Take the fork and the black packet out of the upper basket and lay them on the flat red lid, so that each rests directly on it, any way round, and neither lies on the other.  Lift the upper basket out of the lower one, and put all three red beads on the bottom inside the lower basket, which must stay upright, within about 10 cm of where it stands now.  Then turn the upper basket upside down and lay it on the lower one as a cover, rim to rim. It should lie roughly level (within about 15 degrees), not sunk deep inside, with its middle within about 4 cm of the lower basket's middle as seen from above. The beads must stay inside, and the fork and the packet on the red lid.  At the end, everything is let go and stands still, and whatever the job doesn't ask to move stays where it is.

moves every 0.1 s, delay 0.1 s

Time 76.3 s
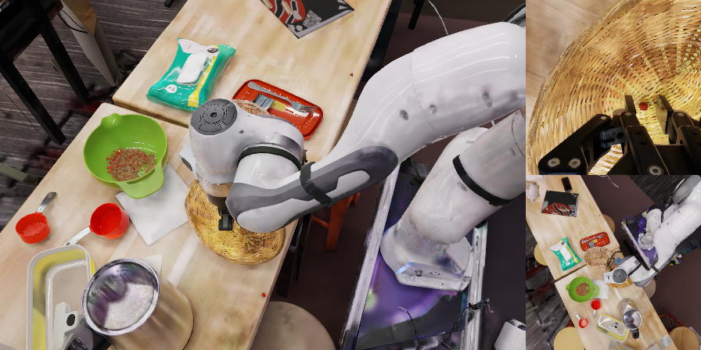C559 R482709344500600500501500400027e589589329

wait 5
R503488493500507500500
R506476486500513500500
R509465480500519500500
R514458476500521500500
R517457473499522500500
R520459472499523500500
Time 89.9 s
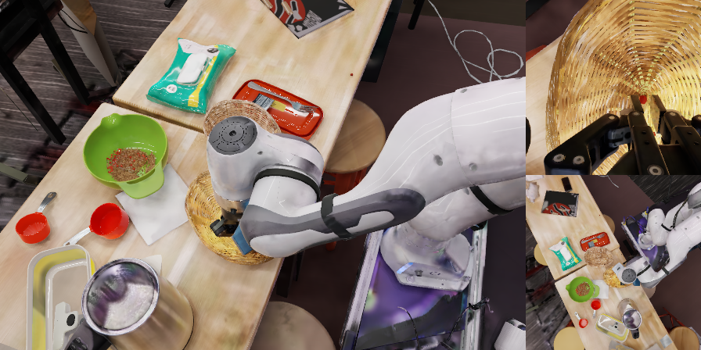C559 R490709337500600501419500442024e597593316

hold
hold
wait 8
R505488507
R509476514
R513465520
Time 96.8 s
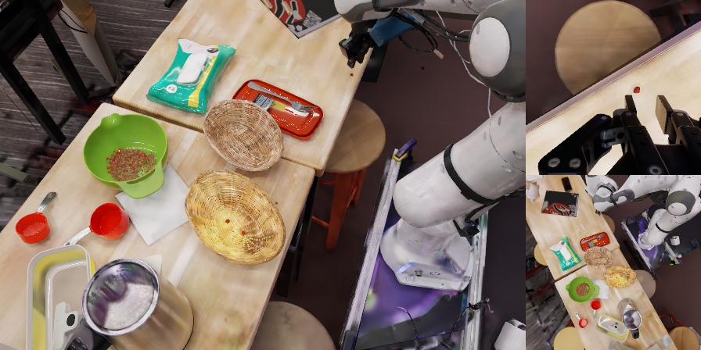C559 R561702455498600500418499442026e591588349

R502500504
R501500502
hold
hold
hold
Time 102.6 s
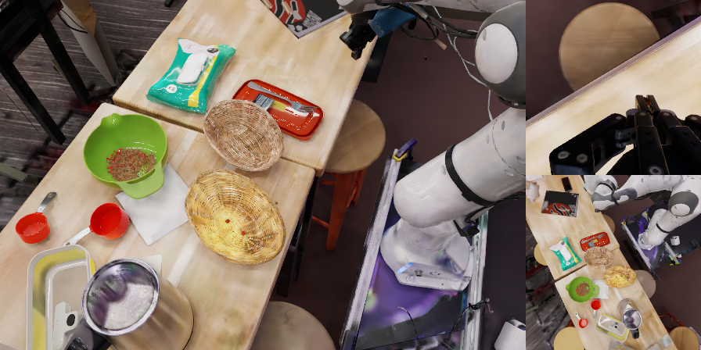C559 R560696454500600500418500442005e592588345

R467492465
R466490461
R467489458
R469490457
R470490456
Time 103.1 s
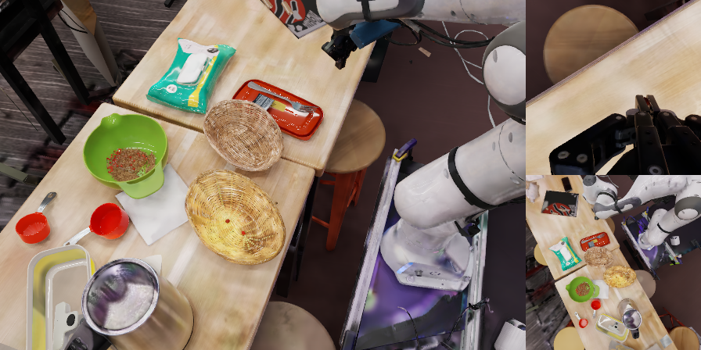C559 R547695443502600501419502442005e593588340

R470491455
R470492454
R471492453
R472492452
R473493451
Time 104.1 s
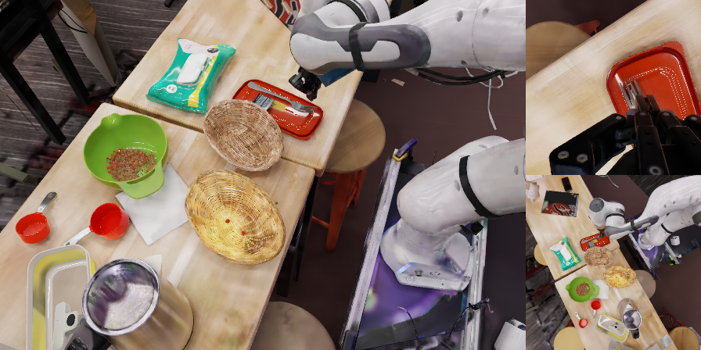C559 R528693414502600501419502442005e600591324

R476495451
R476495451
R476495451
R476495451e519506491
R476496451e518505493
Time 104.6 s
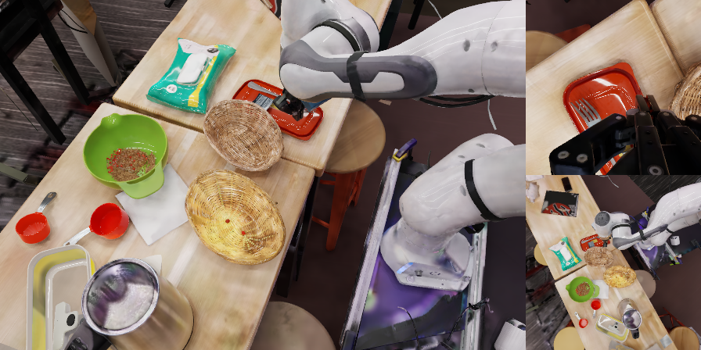C559 R519692398502600502419503442005e603592320

R475496450
R475496450
R476496451
R476496451
R477495452
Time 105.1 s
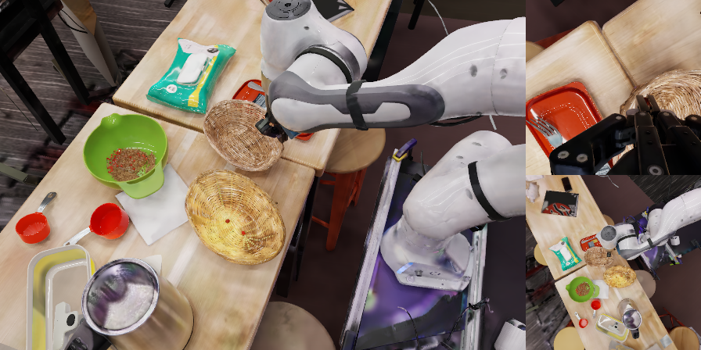C559 R510693383501600502419503442005e606593318

R476494452
R475493452
R473493451497500502496
R473493451497500501496
R472495452497500501496
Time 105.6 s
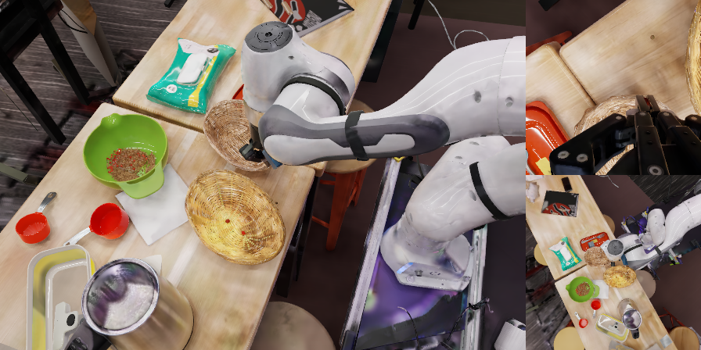C559 R502693367501600503419503442005e607594317

R472497452496500501496
R472501453496500501496
R472505454496500501496
R472511456496500501496
R471515458496500501496
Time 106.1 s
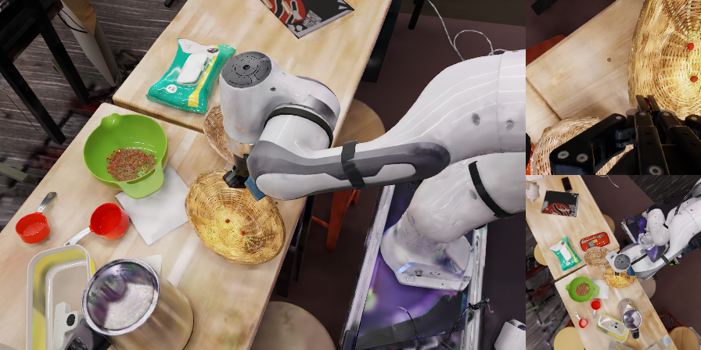C559 R495694353502600504419504442005e604593318

R473520463495500502496
R476522468495501502496
R479521473495501502496
R483514479496501502496
R486512483496500502496
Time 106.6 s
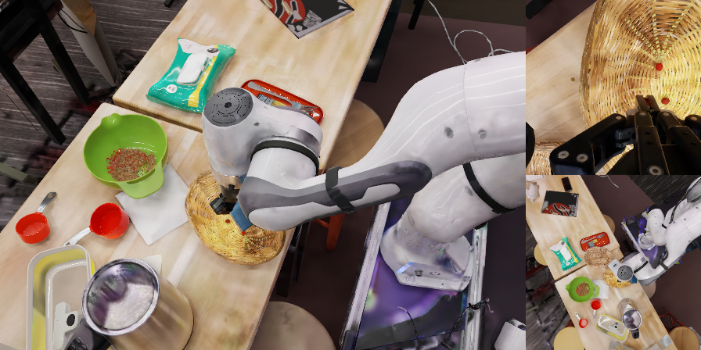C559 R489703344502600503419503442005e598591321

R488510487496500502496
R490509489497500502496
R491509490497501502496
R492509491498501502496
R493509492
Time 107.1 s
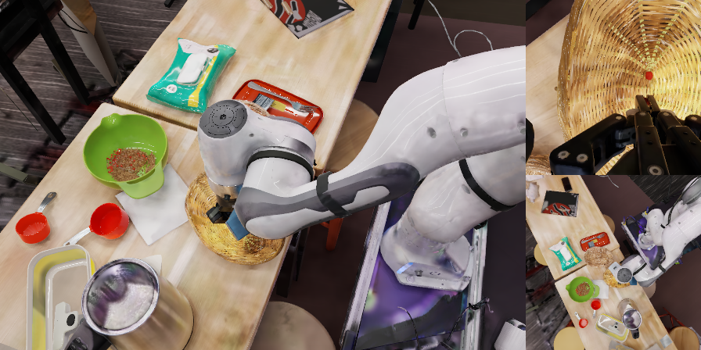C559 R487707342501600502419502442005e594591323

R493509493
R494508494
R494505496
R495503497
R495501498
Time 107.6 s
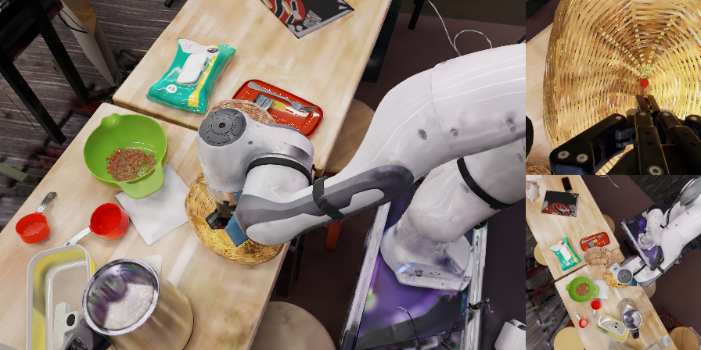C559 R487709340501600501419502442005e593590324

R495500498
R495499498
R495499498
R496499498
R497500498
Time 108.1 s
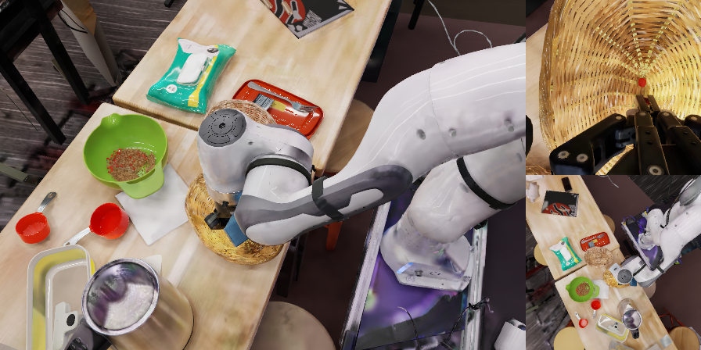C559 R486709340500600501419501442005e592590324

R498500498
hold
hold
hold
hold
R500499499499500500522
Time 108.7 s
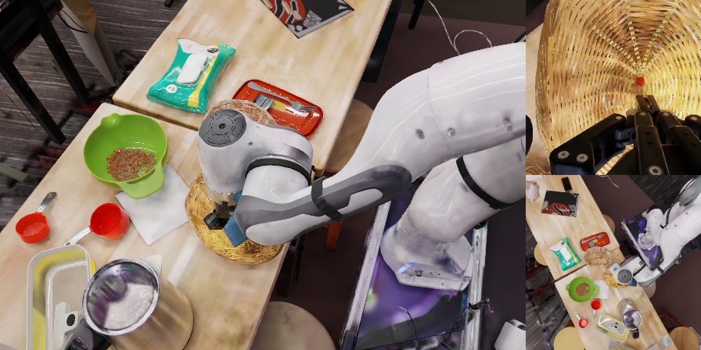C559 R486710340500600501419500442005e592590325

R500499499499500500522
R500499499499500500521
R500499500499499500511
hold
hold
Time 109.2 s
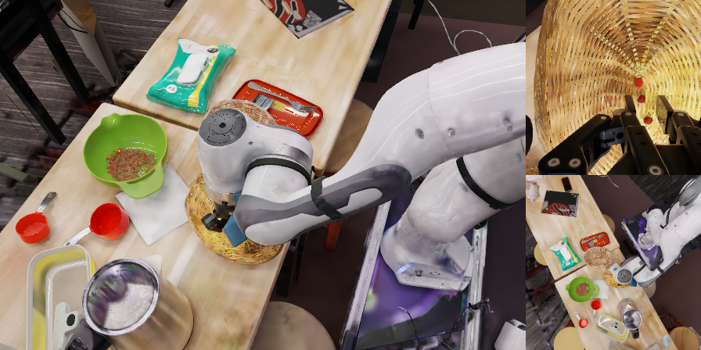C559 R486710340500600500418500443026e592590325

hold
hold
hold
hold
hold
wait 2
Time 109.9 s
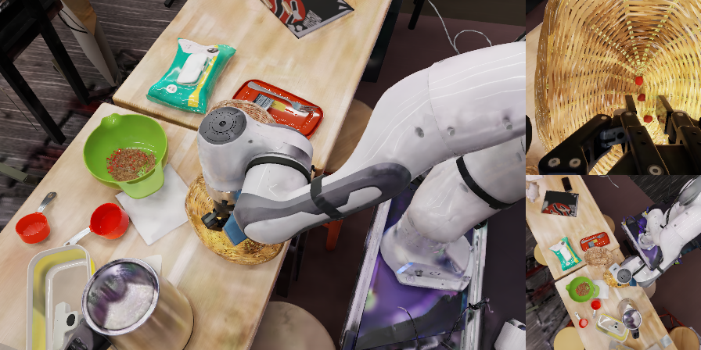C559 R486709340499600500419499442026e592590325

hold
R500486504500496504500
R499473510499492509500
R499461517499490514500
R501455522500488516500
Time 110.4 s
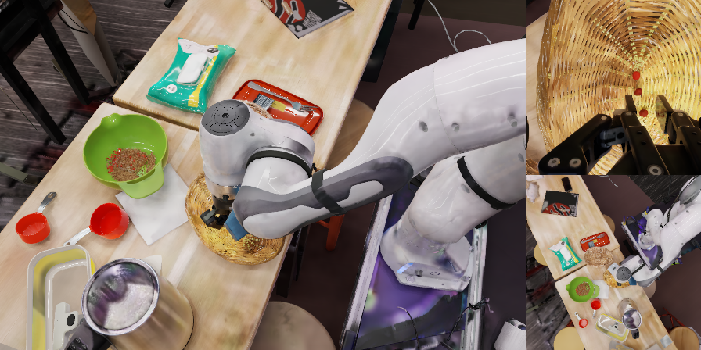C559 R483704342494600496423493437026e596590325

R505458526500488518500
R506462528501487518500
R506469531501487518500
R505474533501488518500
R504480536500488518500
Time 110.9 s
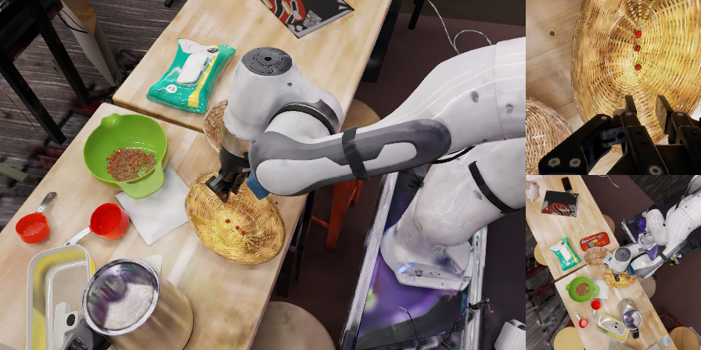C559 R482689352474596490438476426026e608592324

R503485538500488518500
R501490542500487518500
R500495544500487518500
R499498545500487518500
R498501546500488517500
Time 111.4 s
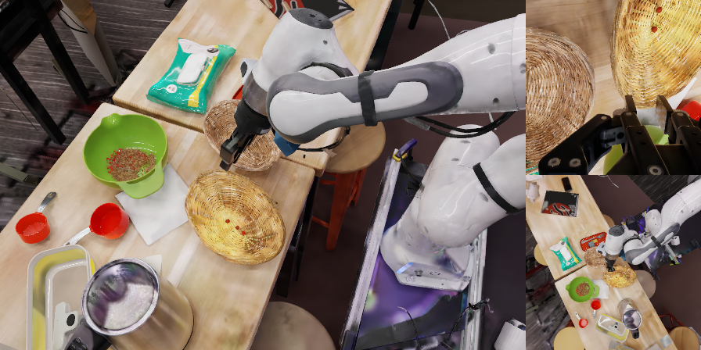C559 R482684367455587481459461418026e613592330

R496504547500488517500
R494505548500488516500
R493505549500487516500
R491503551501487516500
R490502550500487515500
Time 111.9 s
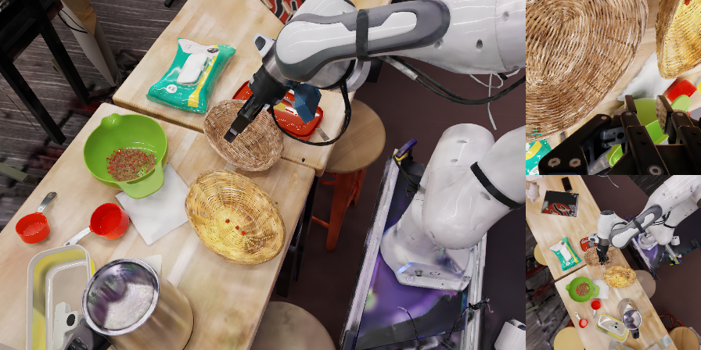C559 R482684385440575471482452414026e610590341

R489502550499487515500
R489504550499487514500
R489506551500487514500
R489510551500487513500
R488513551500487512500
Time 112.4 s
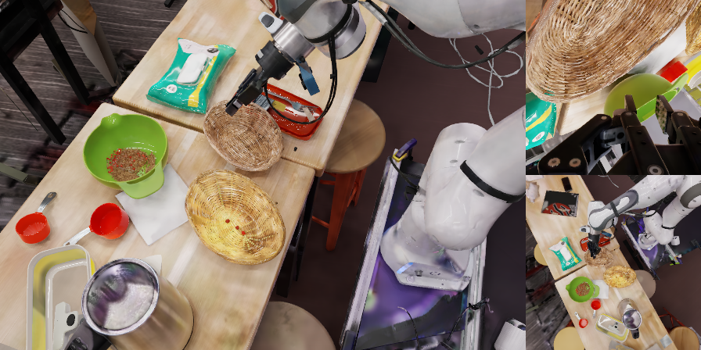C559 R481683402431559459507449415026e598589352

R489517548500488510500
R489520543501490508500
R490521537501492506500
R493518526501494503500
R496515522500495502500
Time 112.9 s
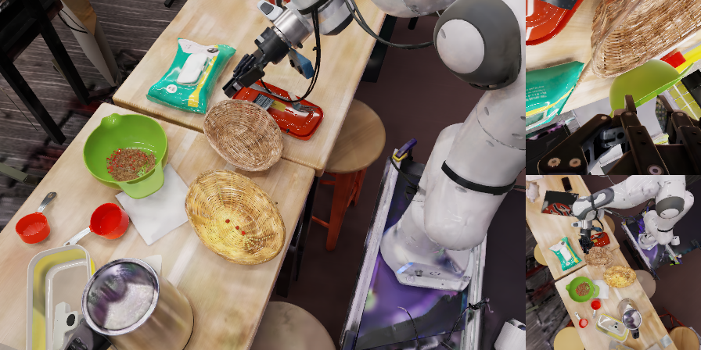C559 R478687416429550451523451416026e579591361

R498512519500496501500
R499510518499497501500
R500510516499497501500
R500509514
R500510513499498501500
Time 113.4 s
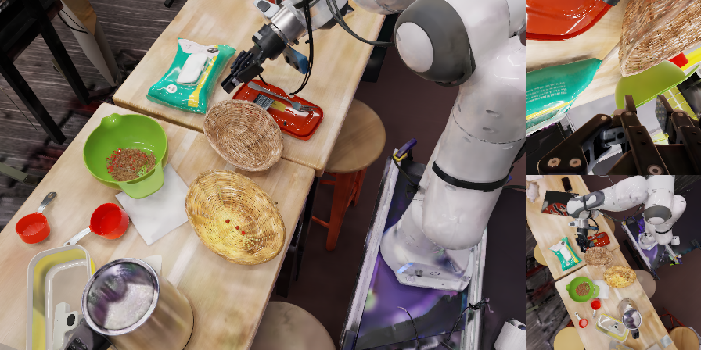C559 R477690421429547448529451417026e570594365

R501509512499498501500
R501509512499498501500
R502508510
R501507507
R501506504
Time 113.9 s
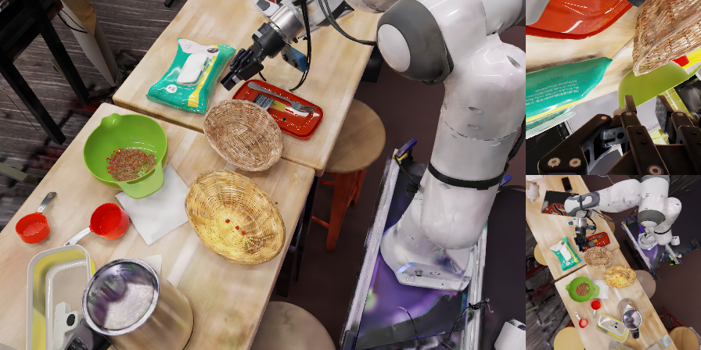C559 R477691424429546446531452418026e566596368

R502504502
R502504502
R502504501
R502504501
R501503500
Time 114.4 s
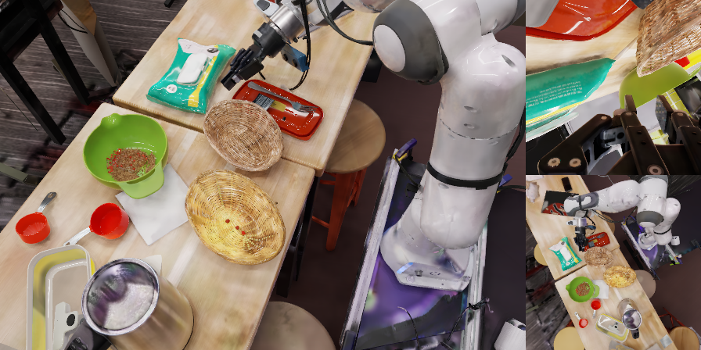C559 R477692425429546446531452418026e565597368

hold
hold
hold
hold
hold
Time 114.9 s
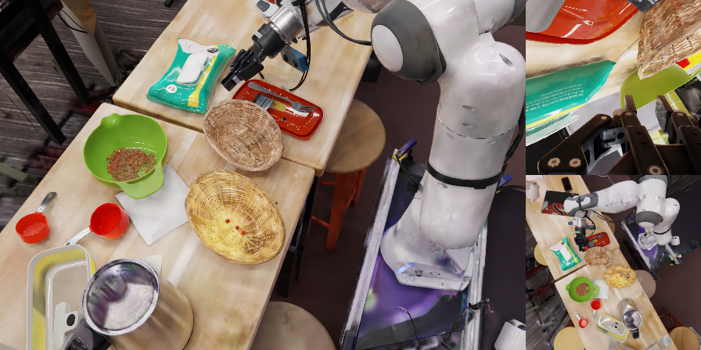C559 R477692425429546446531451418026e564597369

hold
R502508496500501500500
R502517491500503500500
R501521488
R500523488500503500500
R499521490501503501500
R498519492502503501500
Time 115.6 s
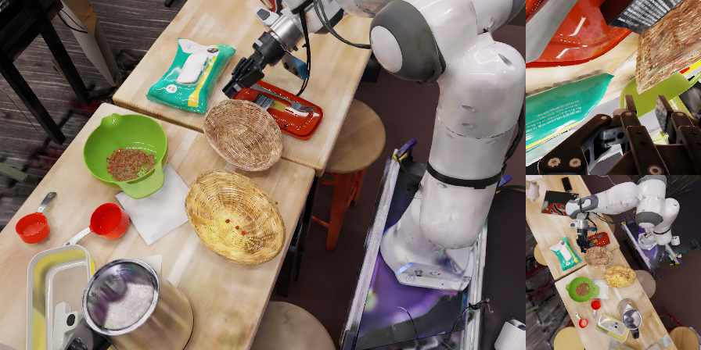C559 R478697421430545445530449419026e564597369

R498514495502503501500
R498509498502502501500
R499505500502502501500
R499504501502502501500
R499503501502502501474
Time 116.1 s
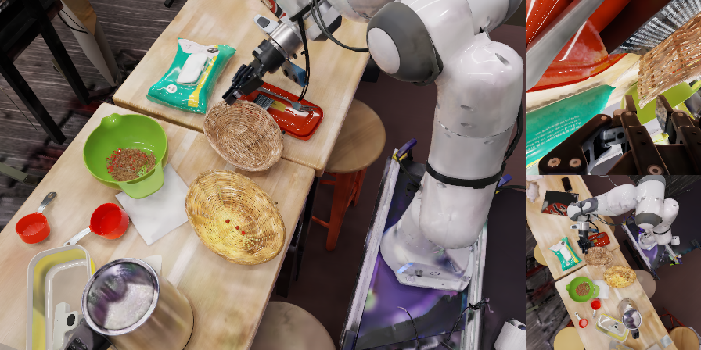C559 R477700420430546445530449419026e563598369

R499503501502502501474
R499503500502502501477
R499502498502501501486
R499501498
R500501498
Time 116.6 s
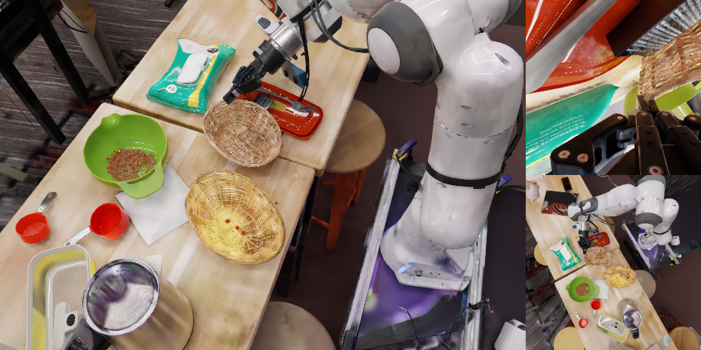C559 R477701421428545447529451418003e563597369

R500501498
R500501498
R500501498
R500501498
hold
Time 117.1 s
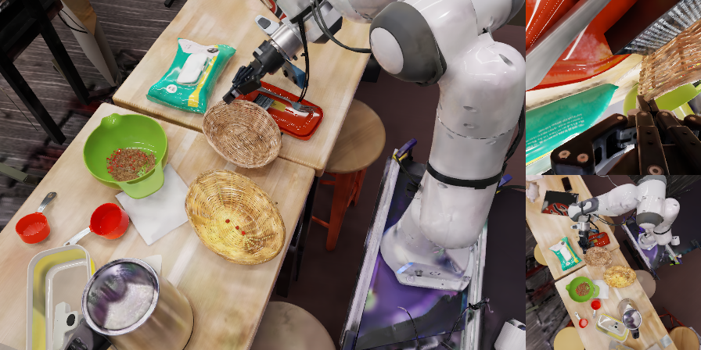C559 R477700420428546448529452417003e564597368

hold
R501493499
R501485499
R501475499
R502464500
R503456501
R504451501
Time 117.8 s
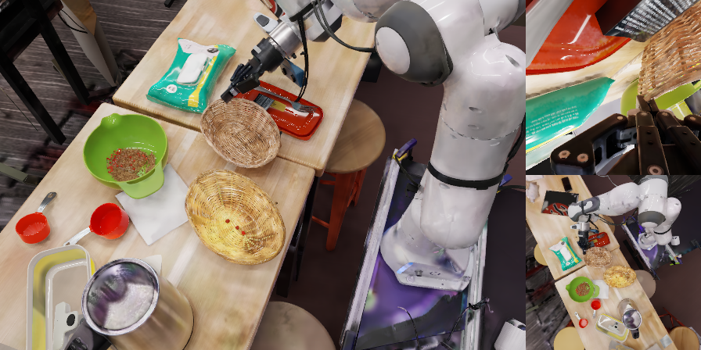C559 R476696420428546448530453417003e566596367

R504460501497501498498
R504472502497501498498
R504483502497501498498
R504490501498500497498
R504492501498500497498
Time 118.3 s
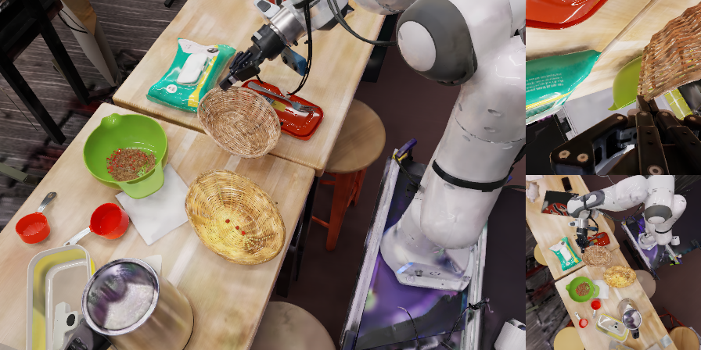C559 R476688420427545449530454417003e572593364

R504492502498500497498
R503491502
R502492503
R501494503
R501497502
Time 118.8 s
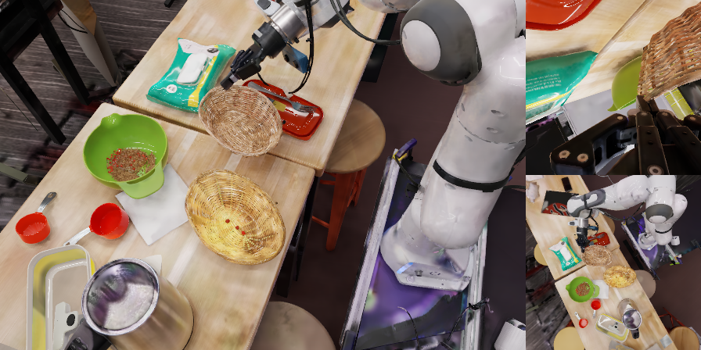C559 R477686420428546448529452417003e573593364

hold
hold
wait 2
R503498492493501496498
R507496484486503491498
R509493479481504487498
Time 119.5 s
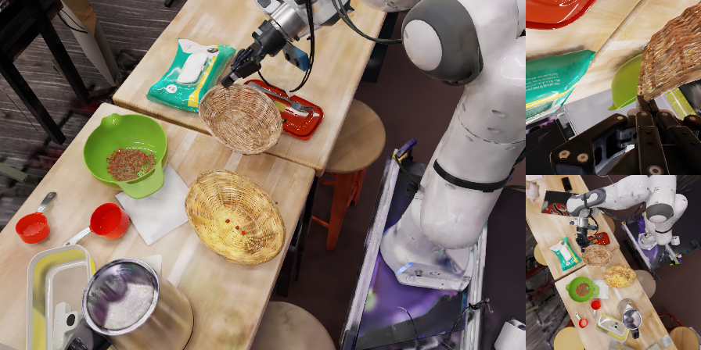C559 R478686419429546446526446420003e573593364

R511490475479504486498
R512488473478505485498
R512488471478505485498
R513489470478505484498
R513489469478505484498
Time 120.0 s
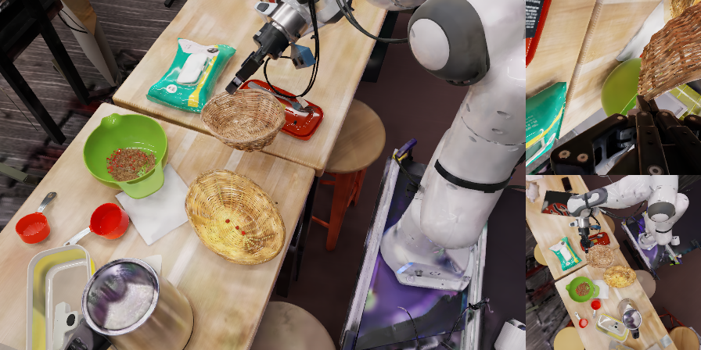C559 R481683411436544437509423437003e575592363

R512490469478505484498
R511490469478505484498
R511490468478505483498
R511491468479505482498
R511491468479504482498
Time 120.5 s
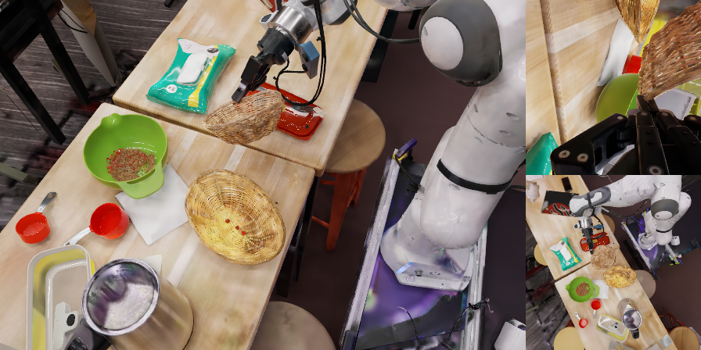C559 R486680401441539429486409461003e579591362

R511491468480504482498
R511491468480504481498
R511492468480504481498
R512492468481503480498
R512493469481503480498
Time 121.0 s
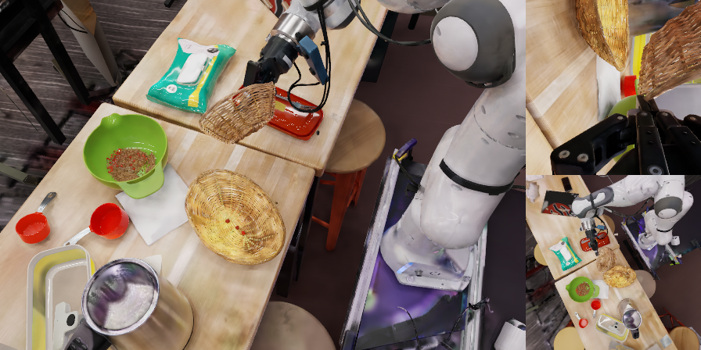C559 R490677392447534422462409485003e581590360

R512493469481503479498
R511494469481503479498
R511494469482502479498
R512495469483502479498
R512495469483501478498
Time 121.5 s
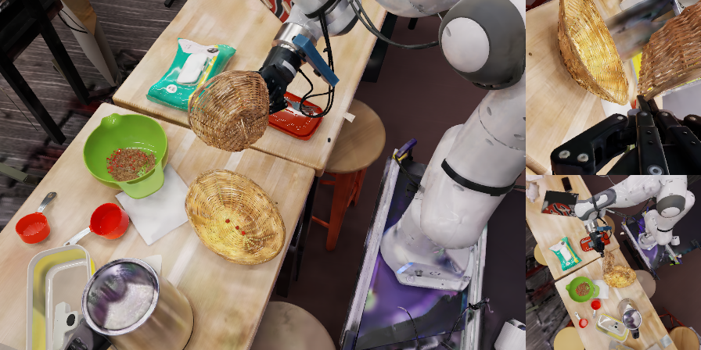C559 R494676382455529416438421506003e583590359

R512495470483501478498
R512496470484501477498
R511497470484501477498
R512497470484501477498
R512497470485501477498
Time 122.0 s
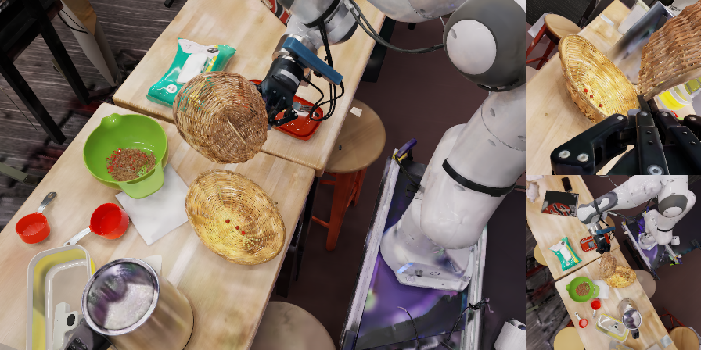C559 R498676372462524410418446520003e584590358

R512498470485500476498
R512498470486500476498
R512498470486499476498
R512499470487499476498
R512499470487499475498
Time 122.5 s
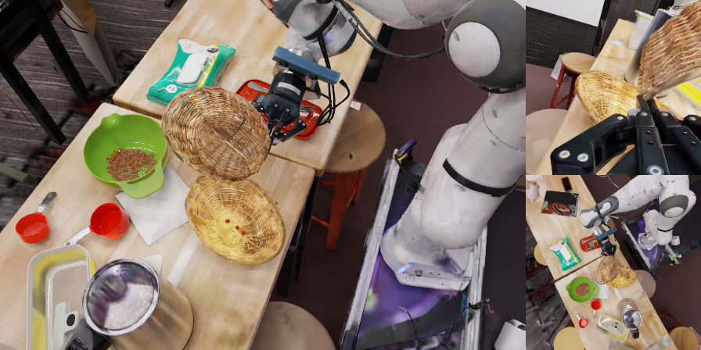C559 R502676363470518406406477526003e584590358

R511500470487498475498
R511500470488498475498
R511501470488498475498
R511502470489497475498
R511502470489497474498
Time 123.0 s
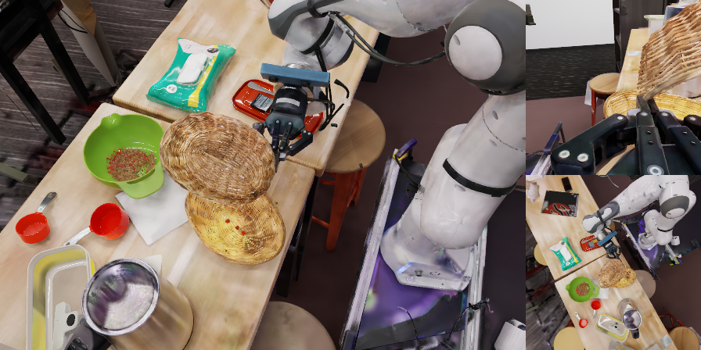C559 R506677353478512403404512523003e583590357

R510502472490496476498
R509502475491497478498
R507503478492497482498
R504502484495498488498
R503502486495498490498
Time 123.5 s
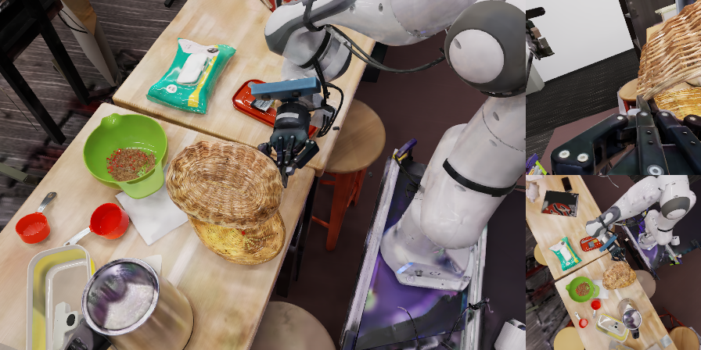C559 R510677346484507402409539517003e582590357

R502502487496498490498
R502503487495498490498
R503503486495498490498
R503503486495498490498
R502503488496499492498
